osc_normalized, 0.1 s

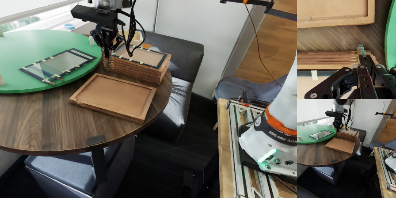R 631 -39 81, 0 0 -100, 100 4 0, 8. Camera 295 485 391, 21 -74 -65, -93 -36 12

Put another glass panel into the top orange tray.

[0.000, 0.000, 0.000, 0.000, 0.000, 0.000, 1.00]
